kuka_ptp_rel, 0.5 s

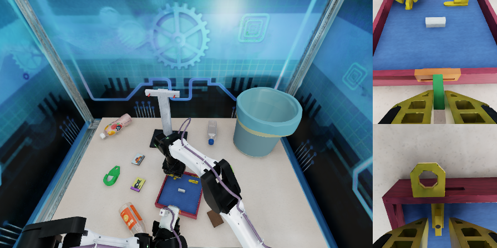R joints 41 142 127 -76 1 56, 360 8 44, -1 -1 -100, -25 -97 1, 19. L joints -80 100 37 5 -48 -51, 180 6 37, 80 -20 -57, -25 -97 -1, 10. Camera -42 -63 807, 69 3 -72, 2 -100 -1

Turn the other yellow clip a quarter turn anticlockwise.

R: PTP_REL {A1 0.01, A2 -0.07, A3 -0.13, A4 0.30, A5 -0.06, A6 0.07}
R: GRIP(0.0)
L: PTP_REL {A1 0.00, A2 0.00, A3 0.00, A4 -0.06, A5 -0.05, A6 -0.09}
L: GRIP(0.0)
